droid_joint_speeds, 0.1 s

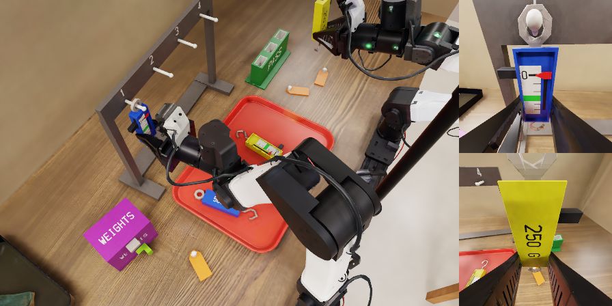R joints -5 29 27 -19 2 0, 262 -276 244, 93 -11 -34, -11 -99 1, 36. L joints -19 102 39 62 -22 0, 467 158 210, 100 5 -1, 5 -100 0, 36. Camera 110 415 794, 26 -44 -86, -86 -51 0

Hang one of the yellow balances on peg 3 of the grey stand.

[0.00, 0.00, 0.00, 0.00, 0.00, 0.00, 0.73, 0.00, 0.00, 0.00, 0.01, 0.00, -0.02, 0.69]
